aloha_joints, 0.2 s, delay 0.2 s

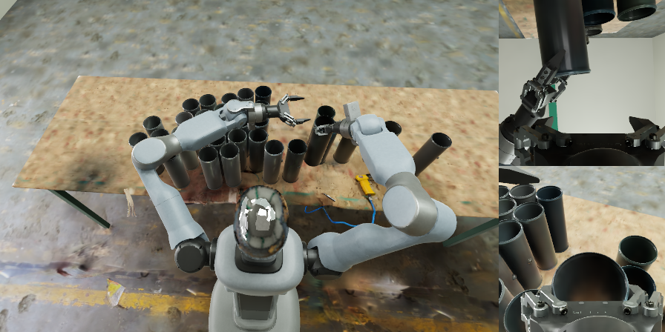R joints -62 -67 26 104 140 -25 -22, 549 -257 357, 63 27 -72, 38 -92 -1, 87. L joints 120 60 -97 -85 71 6 -29, 556 -179 456, 19 -98 -4, 98 18 12, 103. Camera -198 14 1224, 53 3 -85, 4 -100 -1
[2.092, 1.055, -1.685, -1.488, 1.241, 0.113, -0.508, 1.00, -1.091, -1.163, 0.448, 1.814, 2.435, -0.432, -0.379, 0.85]

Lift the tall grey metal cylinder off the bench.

[2.092, 0.990, -1.668, -1.602, 1.255, 0.144, -0.463, 1.00, -1.040, -1.203, 0.423, 1.713, 2.399, -0.480, -0.535, 0.45]
